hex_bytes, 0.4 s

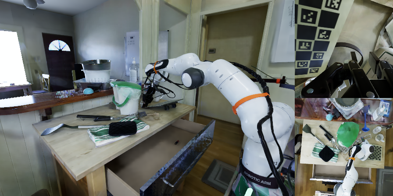R -19 358 1097, -37 91 -22, -51 -39 -77, 28. Camera 403, 0 26 97, 100 0 0

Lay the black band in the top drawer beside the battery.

7F98028098087FE7FBAE0
